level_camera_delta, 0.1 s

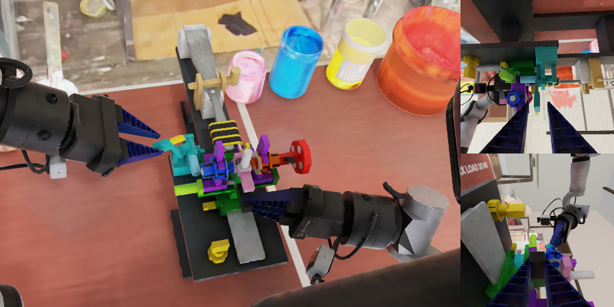R 115 650 328, -100 0 1, 0 -100 0, 20. L -36 605 398, 78 59 20, -24 -2 97, 29. Camera 856, 11 83 54, 99 -14 0

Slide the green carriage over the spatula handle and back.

R500500503500501500480 L507505502500500500501
